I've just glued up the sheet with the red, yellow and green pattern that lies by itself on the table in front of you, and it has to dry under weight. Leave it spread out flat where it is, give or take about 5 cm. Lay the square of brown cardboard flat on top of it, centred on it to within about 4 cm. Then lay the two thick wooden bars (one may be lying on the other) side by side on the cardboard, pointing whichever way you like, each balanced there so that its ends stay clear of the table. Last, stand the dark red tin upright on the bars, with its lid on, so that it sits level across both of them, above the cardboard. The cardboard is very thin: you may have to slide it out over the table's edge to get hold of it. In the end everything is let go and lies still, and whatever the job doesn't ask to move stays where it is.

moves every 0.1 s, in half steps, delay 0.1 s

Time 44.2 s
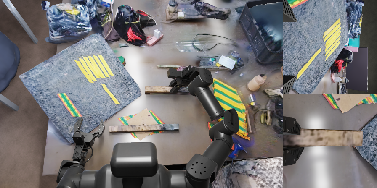C565 R546805397463593500501500600025e596737313 L432790350509528596600500491108e420763203

R468496466
R467496469500496500490
R459496459
R445496447
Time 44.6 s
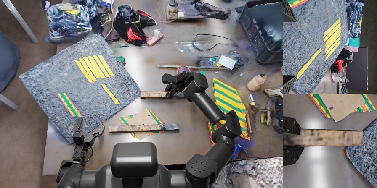C565 R540804390464593499500501600025e598738310 L432790350509528596600500491108e420763203

R466498467e502518487
R467498469e500518488
R456496459501498502490
R441496445501494502490
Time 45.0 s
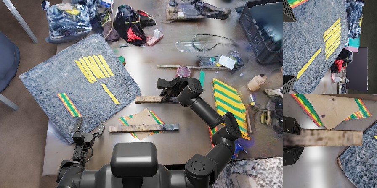C565 R532805382464593499500501600025e599741308 L432790350509528596600500491108e420763203

R466498467
R466498467
R456498459
R441498445501496502490
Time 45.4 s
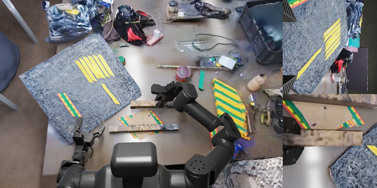C565 R523804373464593499499500600025e599744306 L432790350509528596600500491108e420763203

R462498464
R465500465
R456504459500498500490
R445506447
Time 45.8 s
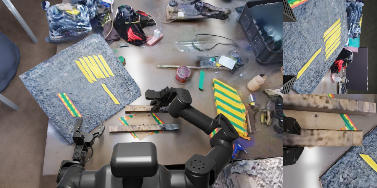C565 R517805366464593499498500600025e597746306 L432790350509528596600500491108e420763203

R463504466
R474510476
R478516478
R477518474
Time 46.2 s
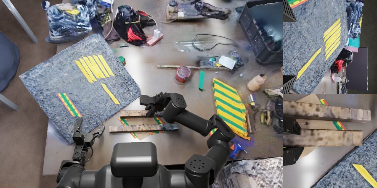C565 R509808359464593498497501600025e594749306 L432790350509528596600500491108e420763203

R481516481500496500490
R485510486
R487508489
R488506491
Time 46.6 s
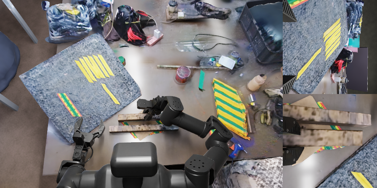C565 R507810356464593497495501600025e593751305 L432790350509528596600500491108e420763203

R488506491
R487506489
R488506488
R490502492
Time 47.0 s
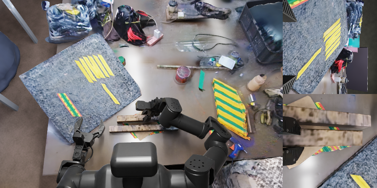C565 R505812355464593498495501600025e592752305 L432790350509528596600500491108e420763203

R493498497
R496496500
hold
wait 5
R498508501502500503490
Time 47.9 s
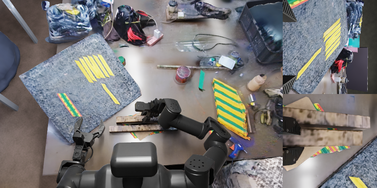C565 R504812354464593497495501600025e592752305 L432790350509528596600500491108e420763203

R498518501
R502522496
R504520500
R502516499
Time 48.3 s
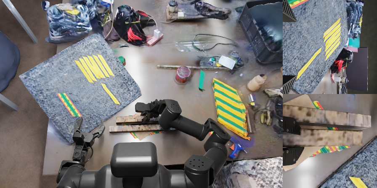C565 R504815354462593499495499600025e592754303 L432790350509528596600500491108e420763203

R503512498
R501508497500498500514
R501506497500500500510
R502504496500500500508
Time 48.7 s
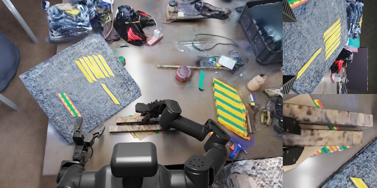C565 R504816355462592499494499600031e592754303 L432790350509528596600500491108e420763203

R502504496
R516474500
R531442500
R548426522502508503540
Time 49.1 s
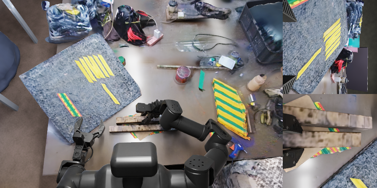C565 R506811354462592498494499600033e595752302 L432790350509528596600500491108e420763203

R559428536504514507540
R566456547504520507540
R559480546502522508540
R556494546503524510535
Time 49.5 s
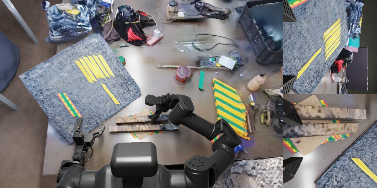C565 R517800363457590506507496600083e601749299 L432790350509528596600500491108e420763203

R536498529501514506524
R537498527500514504511
R546494538502518508500
R558494549503522510500
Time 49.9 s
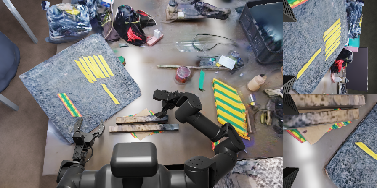C565 R524799369454588513517495598108e604749296 L432790350509528596600500491108e420763203

R538498528501514506500
R536498529501514506500
R545494540502520508500
R558492549503524510500
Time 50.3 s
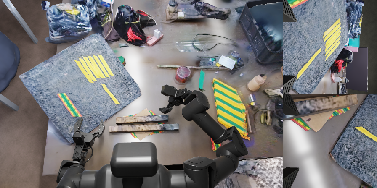C565 R533797377451585521529493595108e605750292 L432790350509528596600500491108e420763203

R535496528501514506500
R533498527501514506500
R542496538502518508500
R555494548503522510500
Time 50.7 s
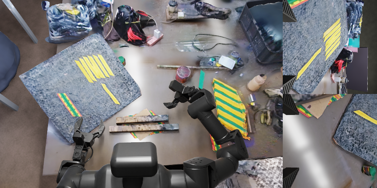C565 R541795385450582529541493591108e606751290 L432790350509528596600500491108e420763203

R534496529501514506500
R534498529501514506500
R541498541503518510500e487518494
R555498548503522510500e484520496
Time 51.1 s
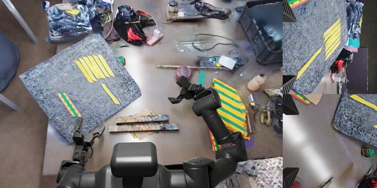C565 R550794394450578537552493585108e605752289 L432790350509528596600500491108e420763203

R530502526501514506500
R531502528502514508500
R544504541503518510500
R555506548503522510500
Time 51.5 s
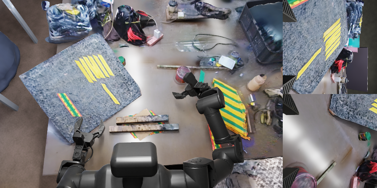C565 R558793401451574546563494578108e603755289 L432790350509528596600500491108e420763203

R532502530501514506500
R532502530502514508500
R544506541505520509500
R549510545503522510500
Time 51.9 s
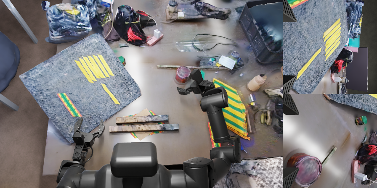C565 R568794411454570555574496567108e600757291 L432790350509528596600500491108e420763203

R529506529502512508500
R526504524503510505500
R527506526503512505500
R523506523501510506500
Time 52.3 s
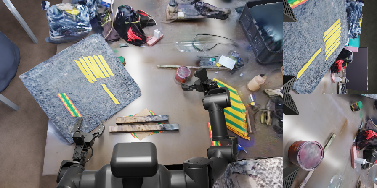C565 R574795416456567560579497561108e598758292 L432790350509528596600500491108e420763203

R519506519500508504500
R517504516502506503500
R512504512502506503500
R511504510
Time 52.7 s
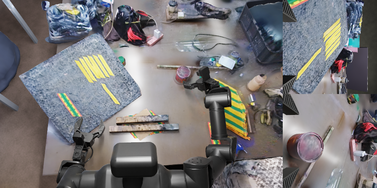C565 R578796420458565564583499556108e596758294 L432790350509528596600500491108e420763203

R508504509499504503500
R509502511
R508504509501504502500
R506502506
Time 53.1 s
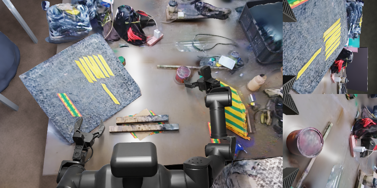C565 R580797422459564565584500554108e595758295 L432790350509528596600500491108e420763203

hold
hold
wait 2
R492522514
R482544528
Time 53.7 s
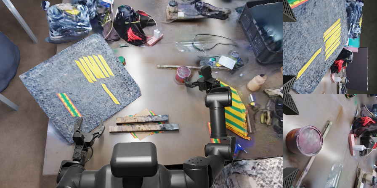C565 R580797423459564566585500553108e594758296 L432790350509528596600500491108e420763203

R471556534
R469556538
R476542531
R476542531497500499500
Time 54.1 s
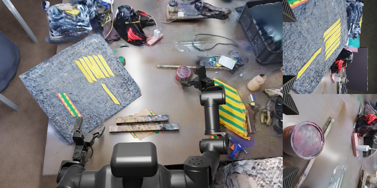C565 R576808430459564565585500553108e588758301 L432790350509528596600500491108e420763203

R476548538
R477536528
R481528526
R485528533
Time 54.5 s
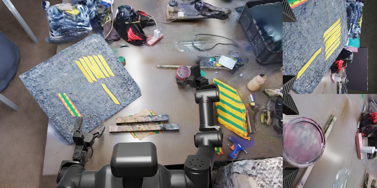C565 R572817436460564565585500553108e581755310 L432790350509528596600500491108e420763203

R484520519498500501460
R492504507498502501460
R502498503500502500460
R500500500500500500471
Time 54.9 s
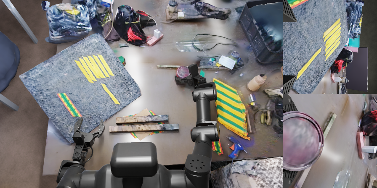C565 R570819439460565565585501552090e578751314 L432790350509528596600500491108e420763203

R500500500500500500471
R500500500500500500471
R493468492500496500490
R488434484500494500490
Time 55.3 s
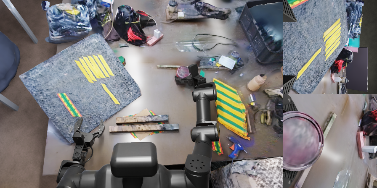C565 R569819438459565564585501553091e579752313 L432790350509528596600500491108e420763203

R477406474504490500490
R467400461504486500490
R459428452503484501490
R461452451503486498490
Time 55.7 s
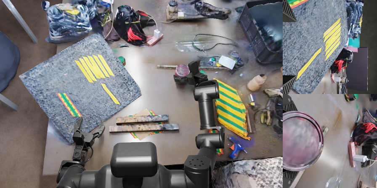C565 R563803432454565561581501559091e585756306 L432790350509528596600500491108e420763203

R461468447502488499490
R475478466500492500490
R475488466502494499490
R465492454502492499490
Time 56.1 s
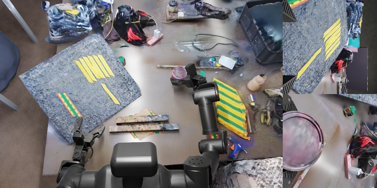C565 R556797423450565558576501565091e588759300 L432790350509528596600500491108e420763203

R453496442501488502490
R473496463500492500490
R474496462500494500490
R464494452502492499490e499520468
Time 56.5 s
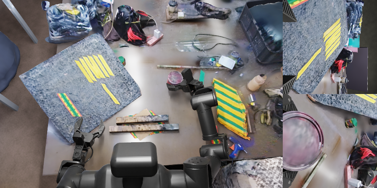C565 R549797413447565555572501569091e590763293 L432790350509528596600500491108e420763203

R454498444502490499490
R468498463501492502490
R468496463501492502490
R462494453502492499490
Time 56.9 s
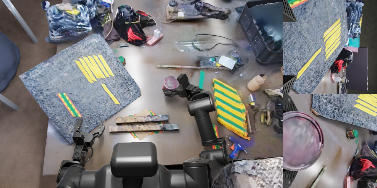C565 R542797404444565552568501573091e590766288 L432790350509528596600500491108e420763203

R453496442500490500490
R469498460500492500490
R470498462500492500490
R461496451502492499490
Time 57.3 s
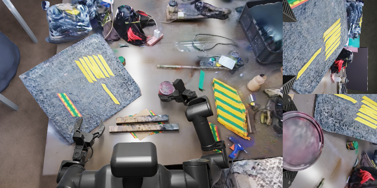C565 R534797394441565548564501577091e590768282 L432790350509528596600500491108e420763203

R453498442503490501490
R466500460501492502490
R467500461500492500490
R459496452500490500490
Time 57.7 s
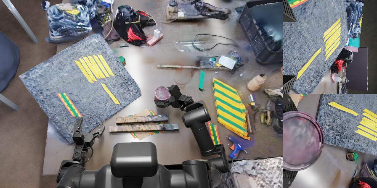C565 R527797385438564545559500580091e591770277 L432790350509528596600500491108e420763203

R450496441500488500490
R469498460500494500490
R469498460502494499490
R461498451502492499490
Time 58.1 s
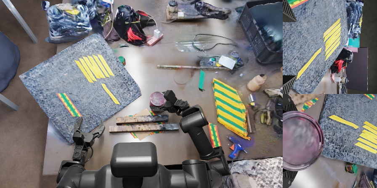C565 R520796377436565542555501583091e591771274 L432790350509528596600500491108e420763203

R449498440501488502490
R466498460501492502490
R467502461500492500490
R459504452500490500490
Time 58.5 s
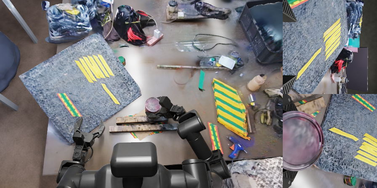C565 R513797367434564538550500587091e591772270 L432790350509528596600500491108e420763203

R451506443500488500490
R469504460500494500490
R474508469500494500490
R477512474501494502490
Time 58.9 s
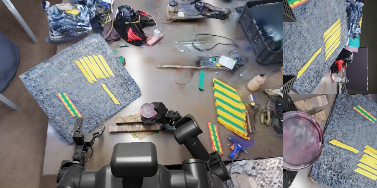C565 R505798358432565534545501589091e590772266 L432790350509528596600500491108e420763203

R476512472501494502490
R484510477
R484506482502496499490
R486504485
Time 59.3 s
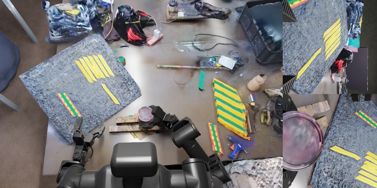C565 R501801353431565532542501591091e590773264 L432790350509528596600500491108e420763203

R488502488501496502490
R489502490
R491506489
R490506487500496500490
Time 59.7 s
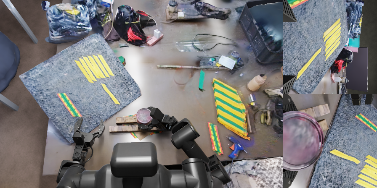C565 R500802351430564531541501591091e590773263 L432790350509528596600500491108e420763203

R492502491
R496498498
hold
hold
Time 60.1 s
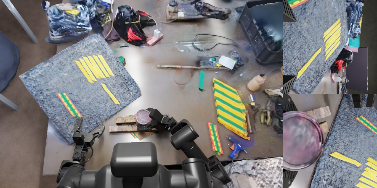C565 R499803350429564530540501592091e590773262 L432790350509528596600500491108e420763203

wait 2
R498510497
R499522494503498498490
R500526493
R502520496
R502512499
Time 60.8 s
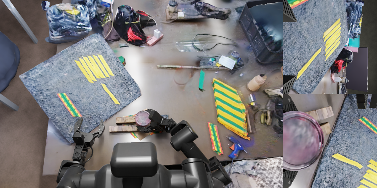C565 R498806349430564530539499592091e591772261 L432790350509528596600500491108e420763203

R503510501
R500506500500500500518
R500504500500502500518
R500502500500502500516
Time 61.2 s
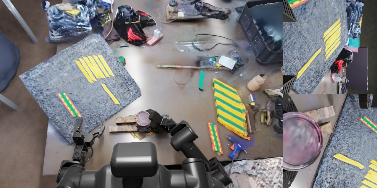C565 R499807350430564531539499592099e591772260 L432790350509528596600500491108e420763203

R499504498498500501508
R520480490
R541454482
R558432479
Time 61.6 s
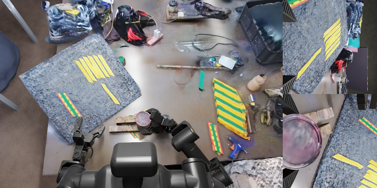C565 R501804348429564530539500592108e593771259 L432790350509528596600500491108e420763203

R564426475
R571424478
R577424481
R564448494
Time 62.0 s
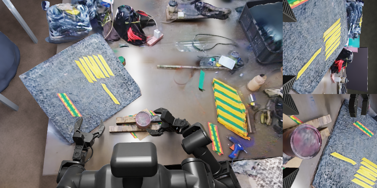C565 R513788343429564529538500592108e599767255 L432790350509528596600500491108e420763203

R548474506
R535488504
R528490504
R523494503
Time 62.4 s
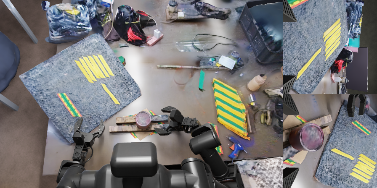C565 R522782343429564530539499592108e602764252 L432790350509528596600500491108e420763203

R517496501
R515496502
R514496501
R515496502
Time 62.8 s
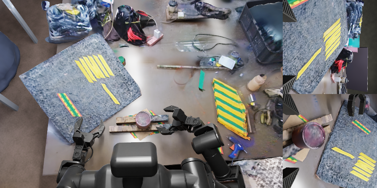C565 R525781343429564530539499592108e603764252 L432790350509528596600500491108e420763203

R514496501
R510498501
R504502500
R503502498
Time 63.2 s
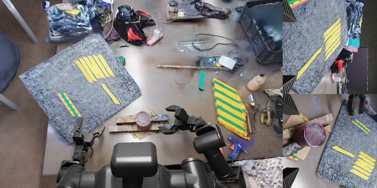C565 R527780344429564530539499592108e604763251 L432790350509528596600500491108e420763203

hold
hold
hold
hold
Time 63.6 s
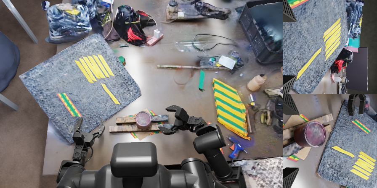C565 R527780343429564530539499592108e604763251 L432790350509528596600500491108e420763203

hold
hold
hold
hold
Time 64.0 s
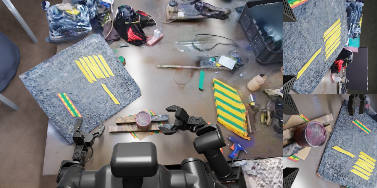C565 R527780343429564530539500592108e604763251 L432790350509528596600500491108e420763203

hold
hold
hold
hold
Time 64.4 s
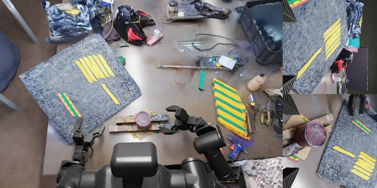C565 R527780343429564530539500592108e604763251 L432790350509528596600500491108e420763203

hold
hold
hold
